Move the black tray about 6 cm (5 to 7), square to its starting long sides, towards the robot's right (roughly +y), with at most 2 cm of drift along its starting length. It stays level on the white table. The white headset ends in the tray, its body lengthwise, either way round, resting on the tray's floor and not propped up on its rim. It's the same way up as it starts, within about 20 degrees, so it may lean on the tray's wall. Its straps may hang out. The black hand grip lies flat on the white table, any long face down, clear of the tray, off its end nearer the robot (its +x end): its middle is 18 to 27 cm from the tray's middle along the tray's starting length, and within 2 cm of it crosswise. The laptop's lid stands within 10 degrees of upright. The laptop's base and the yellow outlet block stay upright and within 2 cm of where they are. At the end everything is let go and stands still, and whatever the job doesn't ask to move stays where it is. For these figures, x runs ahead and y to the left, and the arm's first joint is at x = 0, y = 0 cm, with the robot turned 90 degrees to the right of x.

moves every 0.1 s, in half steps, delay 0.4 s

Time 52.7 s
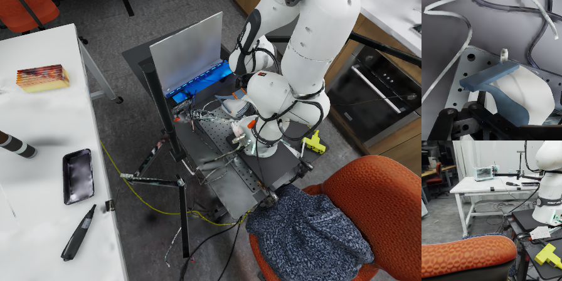C562 R548708415512597480583479448080e554544371

R499500497498500499460
R499500497498500499460
hold
hold
hold
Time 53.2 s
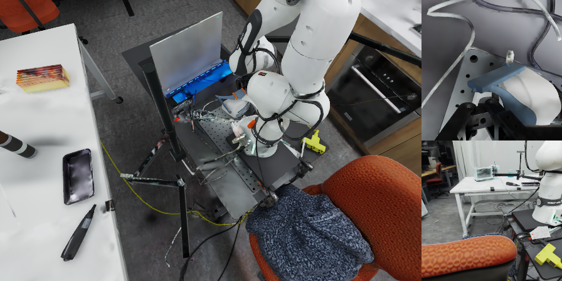C562 R548708416511597480582480447059e555545372

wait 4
R500480496
R500458496
R498412504500500500490
R502368516505500498490
R497326531511504496490
R489300541514508493490
R477288538517512496490
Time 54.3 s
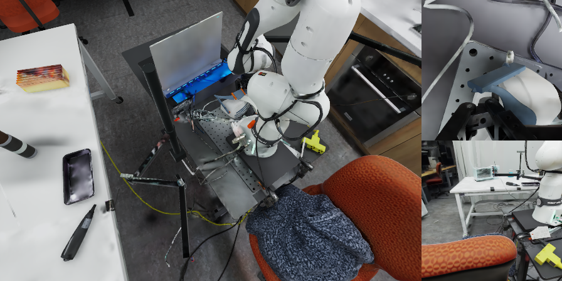C562 R546707414509597476581479446059e553545369

R462286532515516500490
R445290522515520505490
R429296513513524506490
R411304503512528507490
R398308495512530507490
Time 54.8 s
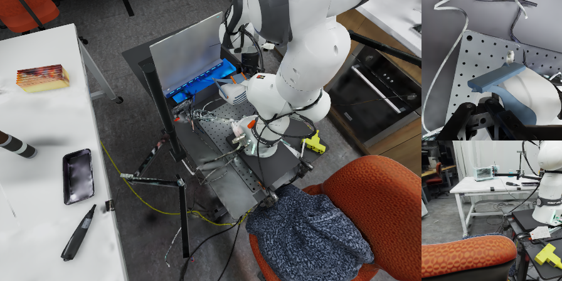C562 R544681417511595472576474440059e540544342

R387312488511530509490e480540420
R382314486511530509490e482536436
R377316481510532511490
R374318480509532510490
R361332474509532510490
